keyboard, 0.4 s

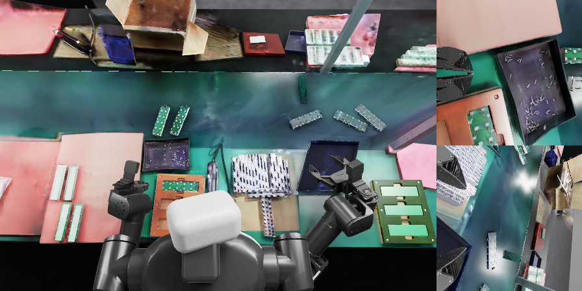R 396 1100 349, -33 56 76, 92 1 39, 92. L -346 1272 292, 13 91 40, 96 -1 -29, 4. Camera 1337, -1 94 35, 100 1 0

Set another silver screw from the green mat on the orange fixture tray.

L> d29 r8 s19 e32 x4
